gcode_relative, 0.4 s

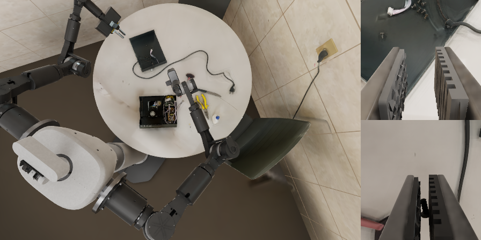R 606 -29 95, 37 36 -86, 43 75 50, 5. L 629 368 139, 5 -71 -71, -100 -7 -1, 15. Camera 298 -293 1338, 10 7 -99, 58 -81 0

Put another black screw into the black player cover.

T1 G91 G1 X48.8 Y72.8 Z13.0 A15.7 B10.1 C-23.0 S0.0
T2 G91 G1 X0.0 Y0.0 Z0.0 A0.0 B0.0 C0.0 S14.8
